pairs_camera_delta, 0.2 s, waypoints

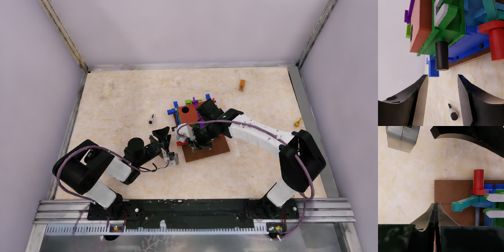R 15 93 906, -66 50 55, -25 -85 47, 0. L -85 31 972, 76 -47 45, 12 78 61, 39. Camera 945, -3 -49 -87

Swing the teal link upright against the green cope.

R: position x=+0 y=+0 z=+2 rotation rx=-0.4 ry=+0.3 rz=-0.1 | L: position x=+0 y=+0 z=+0 rotation rx=-0.2 ry=+0.0 rz=+0.0 grip=+1
